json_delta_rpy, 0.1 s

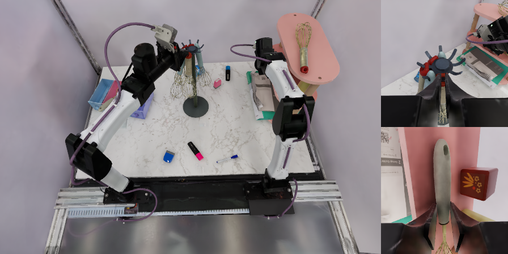R 483 -401 218, 49 -63 -60, -1 -70 72, 21. L 425 29 418, 78 -63 0, -63 -78 4, 6. Camera -182 3 956, 48 2 -88, -2 -100 -3

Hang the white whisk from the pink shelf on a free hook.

{"right": {"position": {"x": -4.0, "y": 11.9, "z": 5.4}, "rotation": {"roll": 0.5, "pitch": -1.1, "yaw": 0.5}, "grip": 0.12}, "left": {"position": {"x": 0.4, "y": 0.6, "z": 0.0}, "rotation": {"roll": 0.0, "pitch": 0.0, "yaw": -1.6}, "grip": 0.03}}
